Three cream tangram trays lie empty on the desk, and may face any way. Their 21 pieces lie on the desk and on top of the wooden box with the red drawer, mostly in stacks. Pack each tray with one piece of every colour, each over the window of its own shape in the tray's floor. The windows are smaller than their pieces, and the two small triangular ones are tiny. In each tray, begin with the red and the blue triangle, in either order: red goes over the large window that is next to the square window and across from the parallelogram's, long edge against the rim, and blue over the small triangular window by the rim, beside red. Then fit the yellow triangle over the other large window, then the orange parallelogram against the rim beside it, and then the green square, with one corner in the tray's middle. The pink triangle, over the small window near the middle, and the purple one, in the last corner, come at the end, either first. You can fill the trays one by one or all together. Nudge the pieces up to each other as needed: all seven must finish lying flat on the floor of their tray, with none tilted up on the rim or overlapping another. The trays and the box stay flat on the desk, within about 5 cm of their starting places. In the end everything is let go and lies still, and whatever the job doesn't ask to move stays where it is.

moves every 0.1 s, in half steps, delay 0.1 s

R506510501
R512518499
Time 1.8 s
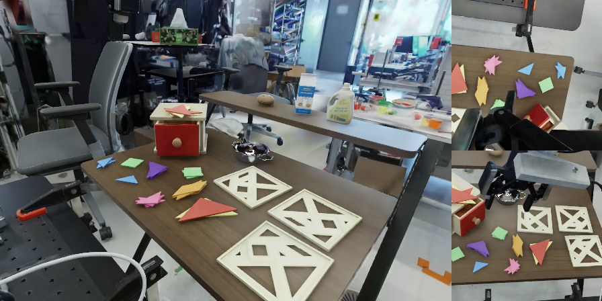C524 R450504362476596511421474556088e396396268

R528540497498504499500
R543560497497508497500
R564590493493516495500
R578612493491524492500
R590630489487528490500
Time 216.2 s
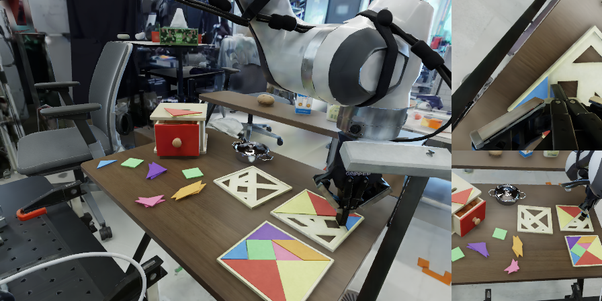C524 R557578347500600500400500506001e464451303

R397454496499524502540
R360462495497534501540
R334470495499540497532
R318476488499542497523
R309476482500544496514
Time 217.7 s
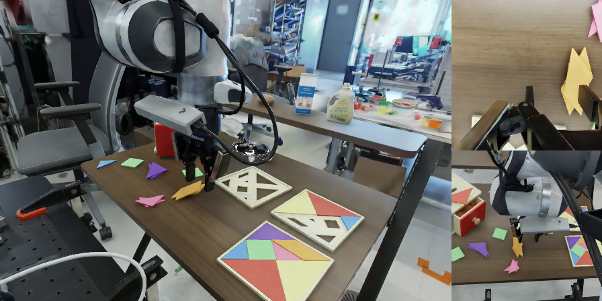C524 R488573367497600499426499567053e433422315

R473508521502520495500
R489518506502514495500
R497528497502510495500
R501530494501506494500
R502528496501504494500
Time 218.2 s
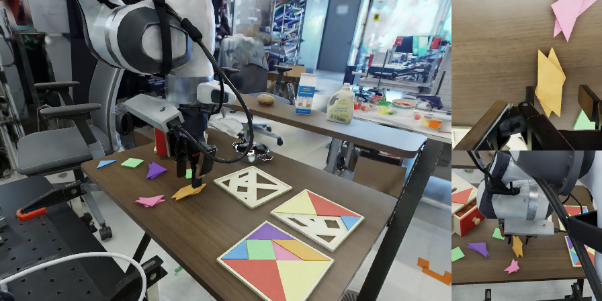C524 R483575371497600499433499574053e431423318

R501522498502504495500
R502516501502502495500
R499508502
hold
hold
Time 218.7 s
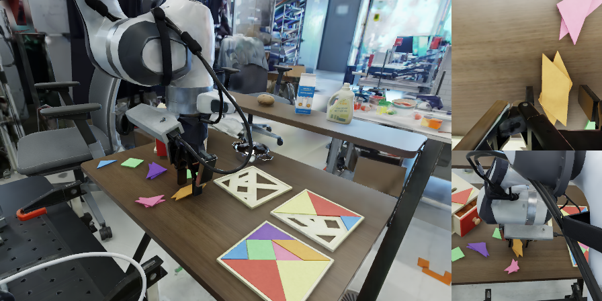C524 R484579371498600498433500574053e432425320

hold
hold
R496500498
R493500495
R494500493
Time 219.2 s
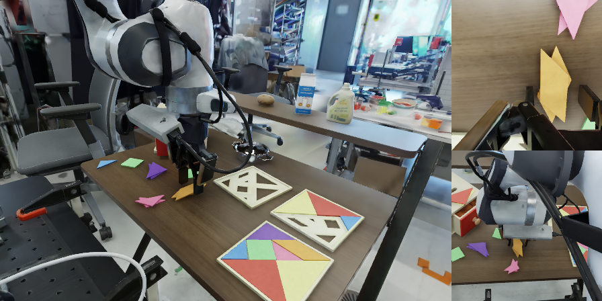C524 R484579372499600500433500574053e432425320

R495498491
R496496494
R500496496
R499494497
R501494498
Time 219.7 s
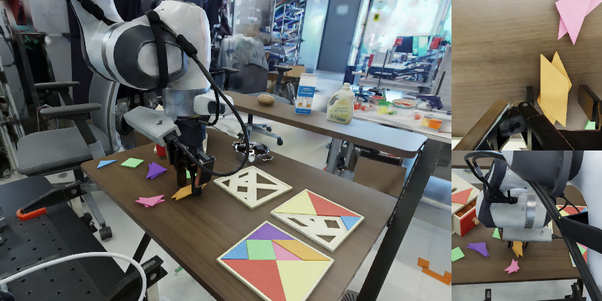C524 R484579371500600500434500575053e432425320

R501494498
R498494499
R498494499
R498494499
R498496499
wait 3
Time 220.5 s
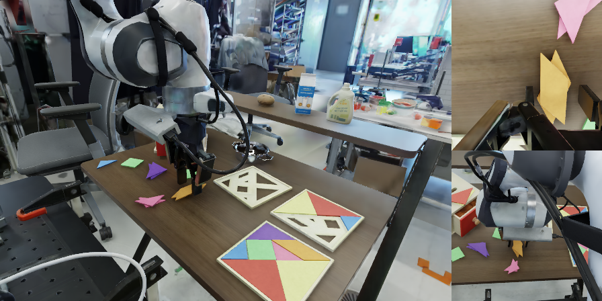C524 R484579371500600500434500575053e431425320

hold
R499502497
R500502496499498502500
R500502496
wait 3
R501502498500498500460
R501502498500498500460
R501502498500498500460
R503502499500498500460
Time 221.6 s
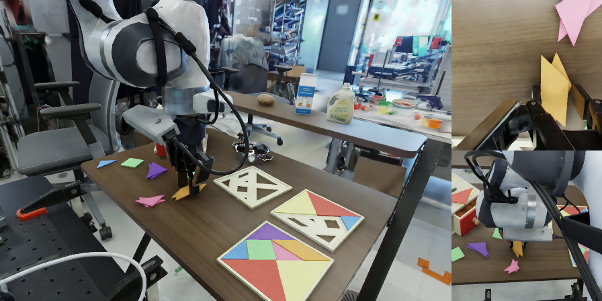C524 R483579371500600500433500575035e431425320

R503502499500498500469
R503502499500500500471
R503502499500500500471
R502502501500500500471
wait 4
R499490502
R499480502
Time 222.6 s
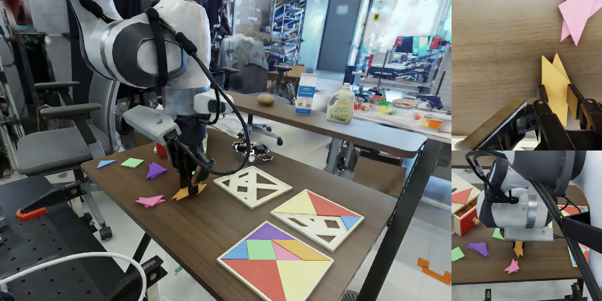C524 R484579370500600500433500574028e432425319

R518462493500516500490
R538446484500534500490
R576448466499566502490
R605456454501592503490
R629472450501608503490
R643486447501614503490
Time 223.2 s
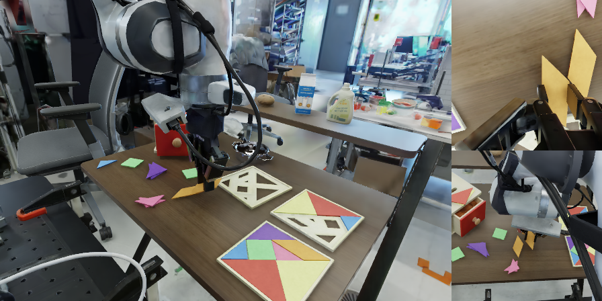C524 R495572364500600499459501591028e432423317

R651498450502616501490
R656510453502616501490
R646518461500616500490
R636522470499616502490
R614528484499604502490
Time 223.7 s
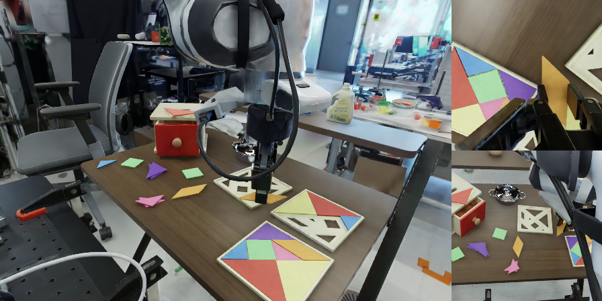C524 R522569349500600500529500596028e439427316

R596530494502590501490
R567534506502566501490
R545534513500548500490
R527532518500530500490
R517530521500518500490
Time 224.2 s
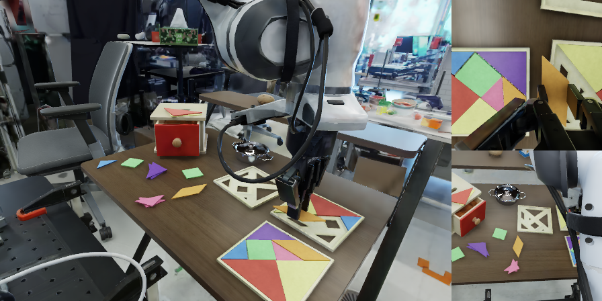C524 R535572345500600500569500573028e445436319

R513524521502512501490
R511520520502508501490
R511514520502506501490
R511510520502506501490
R509508519502506501490
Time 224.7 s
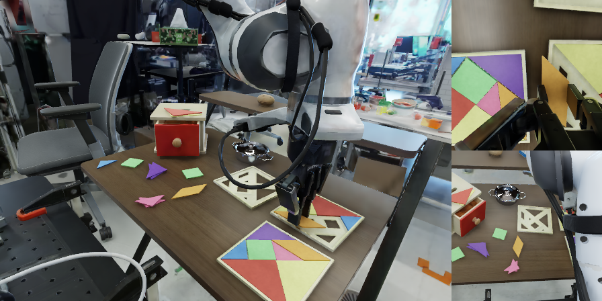C524 R536575345500600499571501570028e446438320

R509506519502506501490
R507506518502506501490
R507506518502506501490
R507508514
R505506509
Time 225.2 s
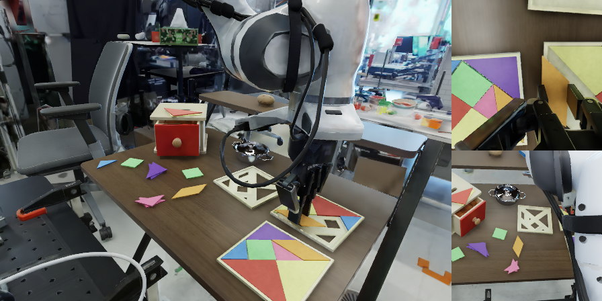C524 R536576346499600500573501569028e446439320

R503504503
hold
hold
hold
hold
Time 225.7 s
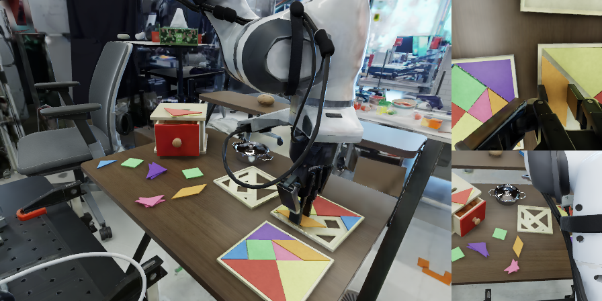C524 R537577347499600500573500568028e447441321

hold
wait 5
R497504503
R493508506500502500490
R495508507
R496512505
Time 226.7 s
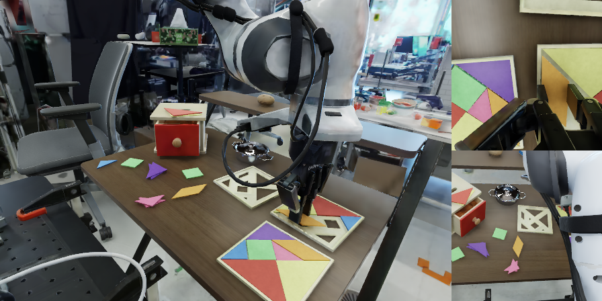C524 R537577348499600500574500568028e446441321

R497512503
R499512502
R500510500
R502508501
R501506503
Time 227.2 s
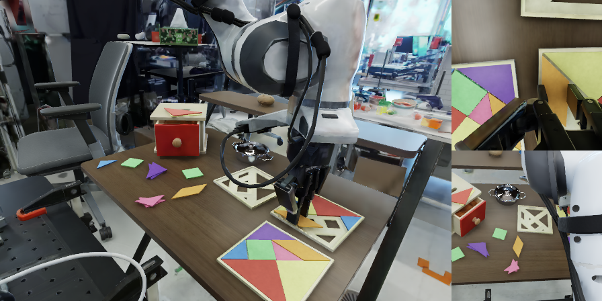C524 R536578348499600500574501567028e446441322

R501506503
R503504503
R503504503
R503502503
R503502503
R505502504
R505500502
R506500501
R504500500
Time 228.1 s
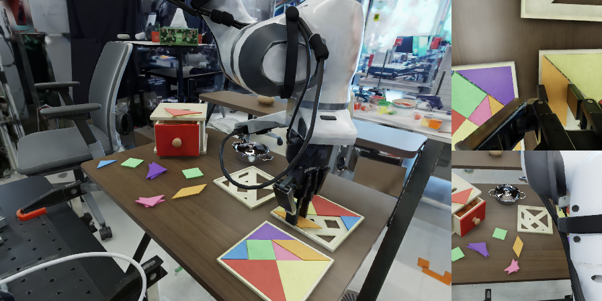C524 R536578348499600500574501567028e446442322

hold
hold
hold
R500500500502500501514
R500500500502500501507
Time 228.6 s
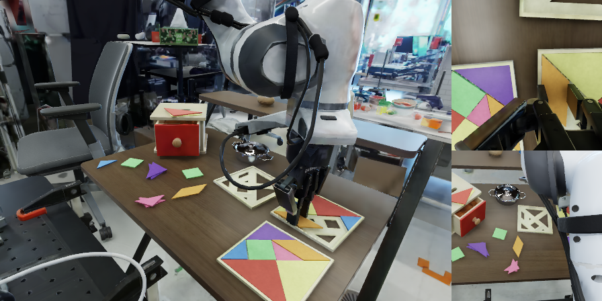C524 R537578348500600500574500567028e446442322

R500500500502500501507
hold
hold
hold
hold
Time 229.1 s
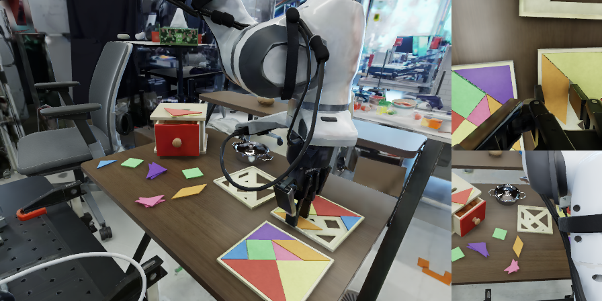C524 R537578348499600500574500567035e447442322

hold
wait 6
R500488500
R500476500
R484464512500504500525
R464452523499506502525
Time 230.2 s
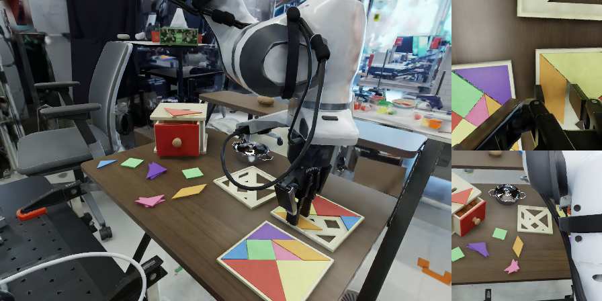C524 R537578349500600501574500567036e446441322

R429456547497512501523
R394464563497518503513
R367474575494522504500
R357482577495524502500
R356486574496526500500
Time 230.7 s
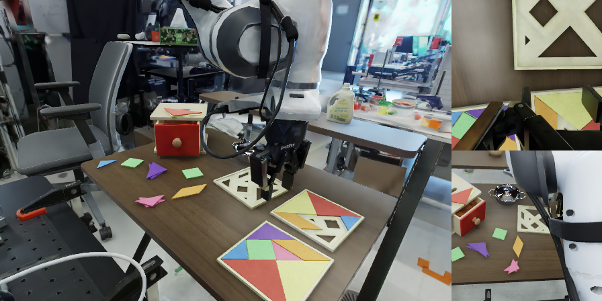C524 R526573362499600502578499563060e439437324

R362488570496526500500
R365488568496526498500
R370488567496526498500
R379488562496526498500
R387490558496526498500
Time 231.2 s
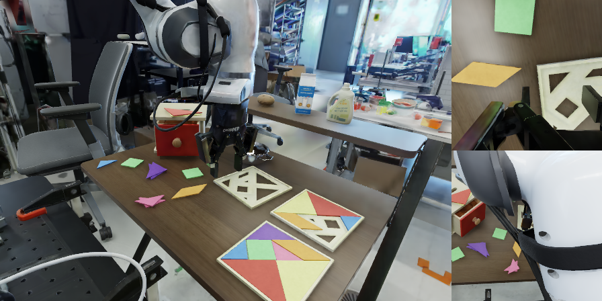C524 R501573381498600502585500553060e426433331

R406494546496524498500
R421500535497522497500
R447508516497518497500
R466516503495516496500
R484526491495512496500
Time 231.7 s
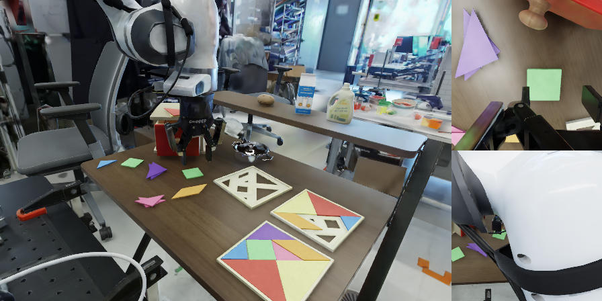C524 R485573393498600502590501544060e417433334

R496532485495508496500
R500534485497506497500
R499532488497506497500
R499526493
R500520496
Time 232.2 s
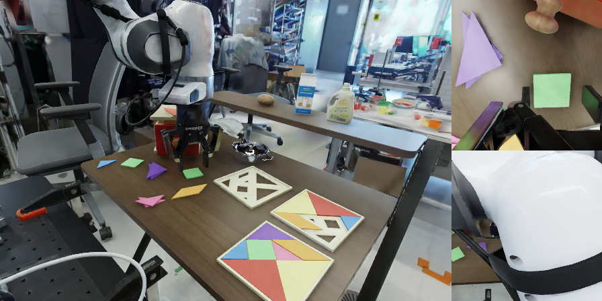C524 R483578392499600501591501541060e416435336

R502514496
R501510498
R503506499
R503506499
R503506499
R503506499
R503506499
R501504498
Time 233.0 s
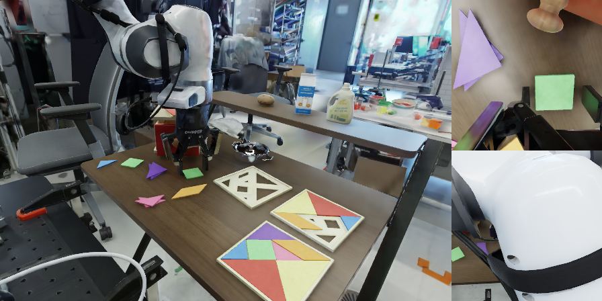C524 R483579391499600501591501541060e416436336

hold
hold
hold
hold
R497500501500500500460
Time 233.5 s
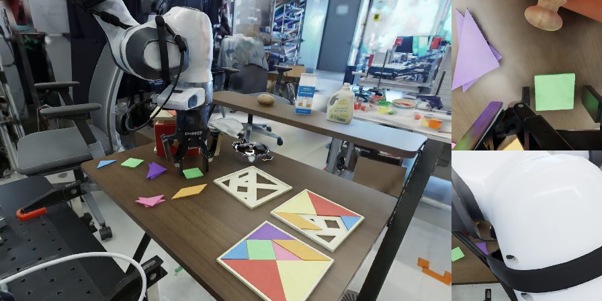C524 R483580391499600500592500539060e416436337

R497500501500500500460
R497500501500500500460
R498500499500500500460
R496500498500500500460
R497500497500500500460
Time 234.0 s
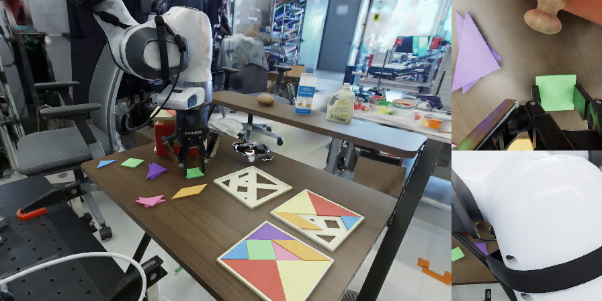C524 R483580392500600501592500540041e416436337

R497500497500500500460
R499500497
R500500496
R500500496
R500500496
R500490496
R500478496
R515460487500490500490
R530440476500482500490
R564438454499464502490
R590444430498450504490
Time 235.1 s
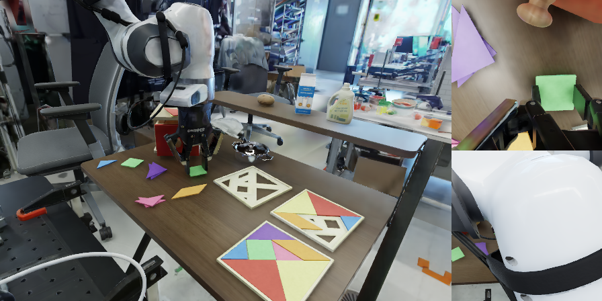C524 R487577391502600501590498543041e417435336

R614458410498442505490
R628470397497440507490
R633478401497438507490
R633482412499436508490
R631484420499434508490
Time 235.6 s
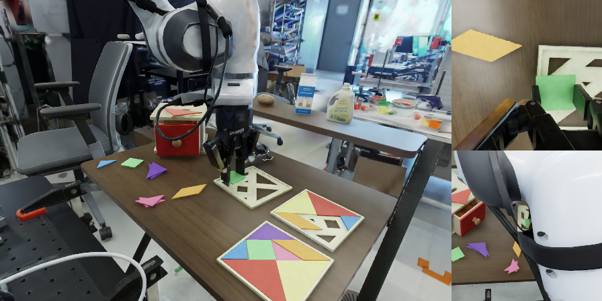C524 R510573374503600500571498570041e429434329

R634488423499434508490
R640494424499434506490
R645500424499434506490
R635506431498434505490
R626508437498434505490
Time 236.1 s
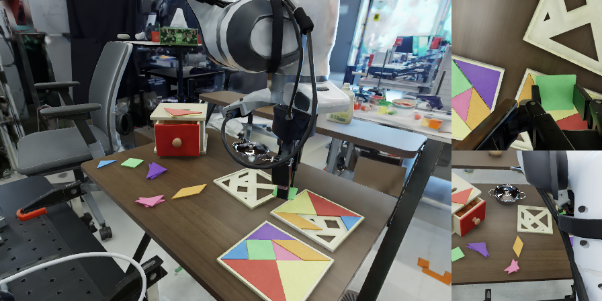C524 R535570357502600501540499592041e444437321

R603514454498440505490
R586518463498448504490
R561520481498460504490
R540522489497470503490
R525520498497480503490
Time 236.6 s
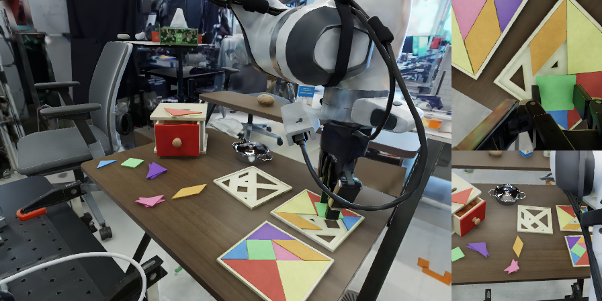C524 R551573347501600501511499599041e454444315

R514518502498486505490
R513514501498490504490
R512510497498492504490
R513504495498492504490
R513498495498494504490
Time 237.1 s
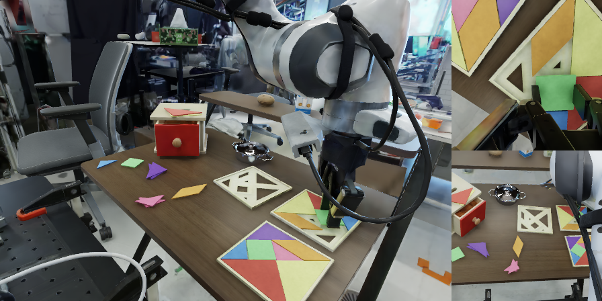C524 R551577348501600500506499600041e456448315

R513496495498494504490
R512494497498494504490
R511496496498494504490
R511496496
R508498497
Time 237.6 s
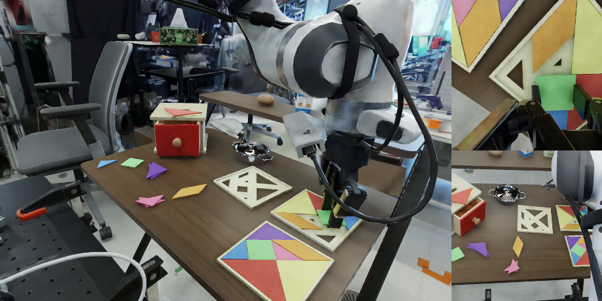C524 R552577348500600500505500600041e457449314

R503500497
hold
hold
R497500503
hold
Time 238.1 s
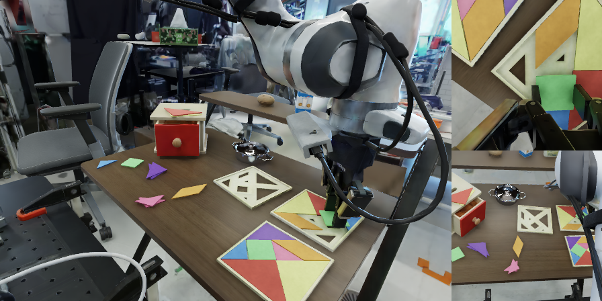C524 R553577347499600500503500600041e458450314

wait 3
R499504497500502500490
R497508497500504500490
R497510497
R497512497
R499510497
R501508498
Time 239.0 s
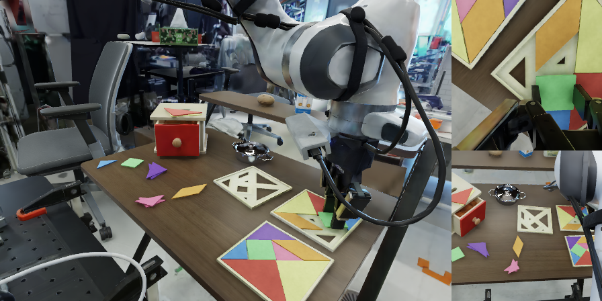C524 R553578347499600500503500600041e458450314

R501504498
hold
hold
hold
hold
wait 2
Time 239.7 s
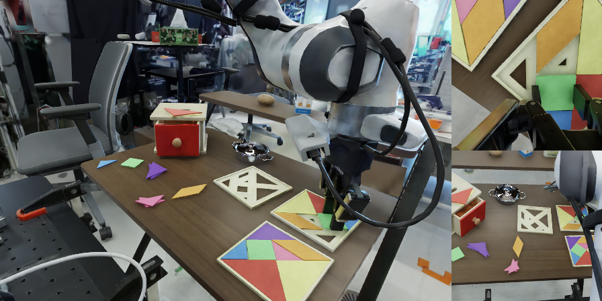C524 R553578347498600500504501600041e458450314

hold
hold
hold
hold
hold
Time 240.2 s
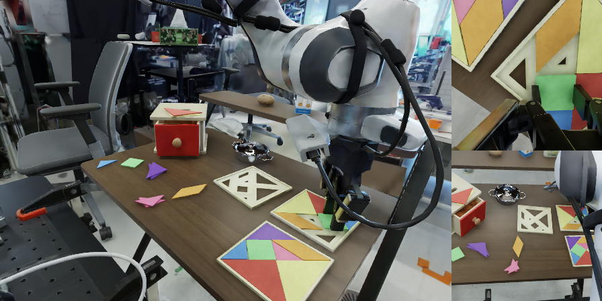C524 R553579347499600500505500600041e458450314

hold
hold
R498500499500500500514
R498500499500500500507
R498500499500500500507
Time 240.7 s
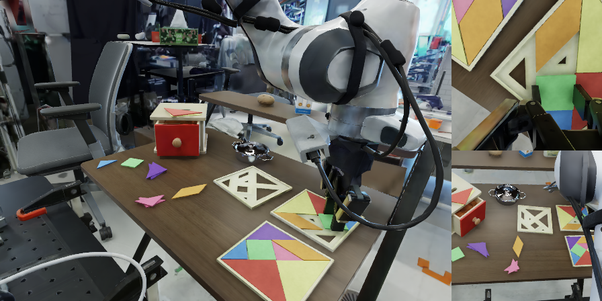C524 R553579347499600500505500600044e458450314

hold
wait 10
R499488502
R499476502
R478462510500488500513
R456448520500476500513
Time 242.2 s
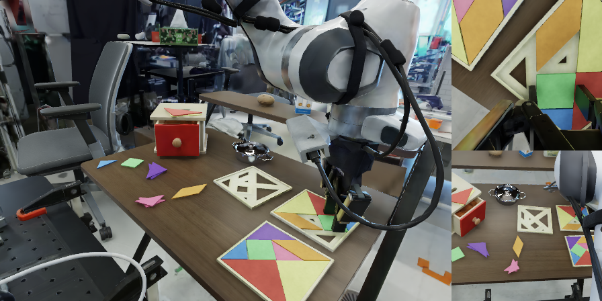C524 R553578347499600500505500600049e457449314

R413452538499454502510
R382460551497438501500
R351472561497426501500
R336482565498422499500
R328486564500418500500
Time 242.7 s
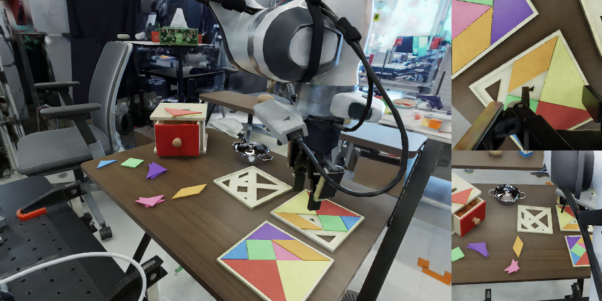C524 R539573357500600500475500597061e451440316

R329486560500418500500
R333482558500418500500
R337480557498418499500
R341480559498416499500
R343480560500416500500
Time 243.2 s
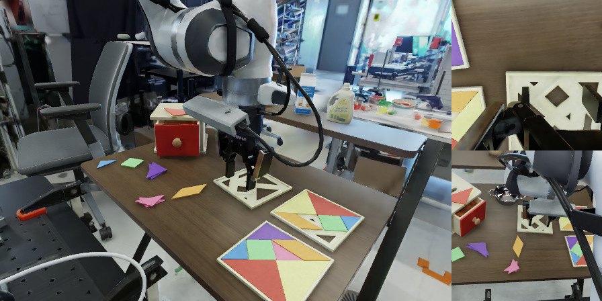C524 R508573371499600500432500573061e440430318

R344482561500416500500
R348482562501418498500
R358484560501418498500
R368486558501418498500
R390490548501426498500
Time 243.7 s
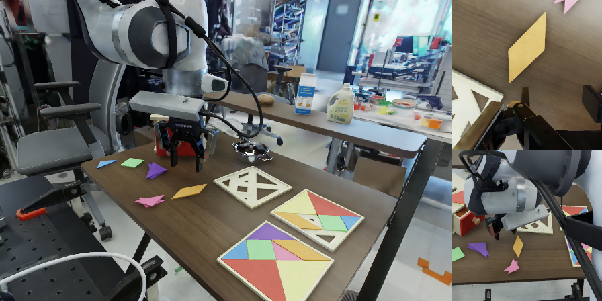C524 R478573384499600499405499530061e431425320

R410494541501436498500
R440502528501452498500
R463508521501464498500
R484516511502478496500
R499524508502486496500
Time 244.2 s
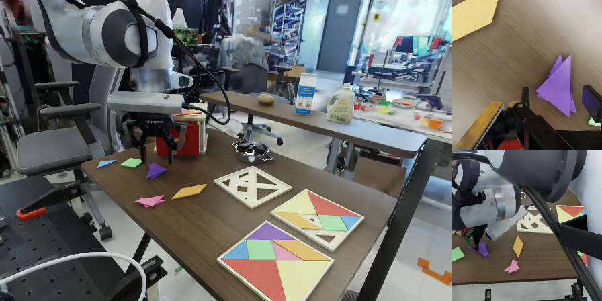C524 R462574391499600499400499498061e427424322

R503526508501492498500
R505528509501494498500
R507524510501494498500
R508518512501494498500
R510512513501494498500
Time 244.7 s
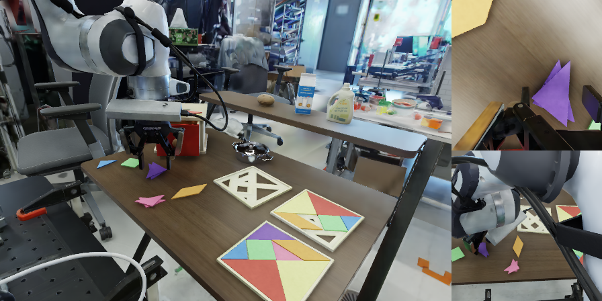C524 R461578390499600499400499496061e427425323

R509508515501494498500
R511504516501494498500
R511504516501494498500
R511504516
R511504516
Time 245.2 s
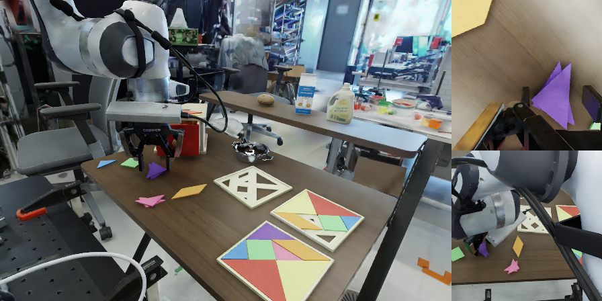C524 R461578390499600499400499495061e428426324

R508504512
R506504507
R503502503
hold
hold
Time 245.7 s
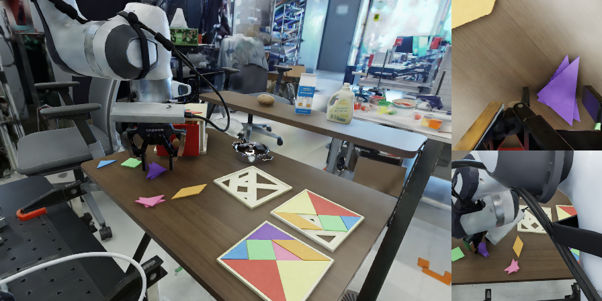C524 R462579392500600500400500493061e428427324

R496498498
R496498498
R497498497
R497498497
R497498497
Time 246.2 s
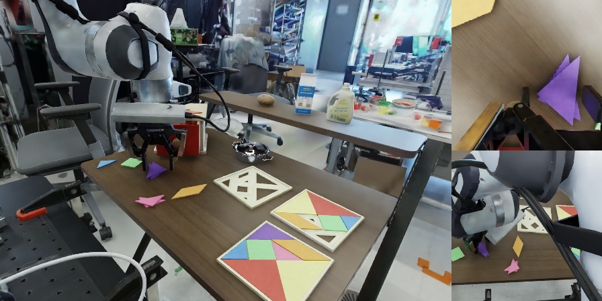C524 R462579392500600500400500493061e429427324

R497498497
R497498497
R499498497
R500498496
R500498496
R500498496
R497498497
R497498497
hold
R499498497500500500460
R498498499500500500460
R498498499500500500460
R498498499500500500460
R498498499500500500460
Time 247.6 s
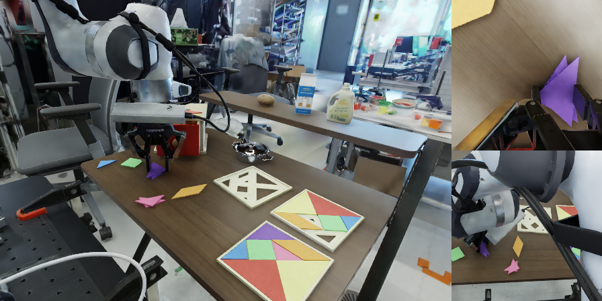C524 R462579392499600500400499493041e429427324

R498498499500500500460
R498498499500500500460
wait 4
R499488497
R499478497
R516462489500512500490
R531450479500522500490
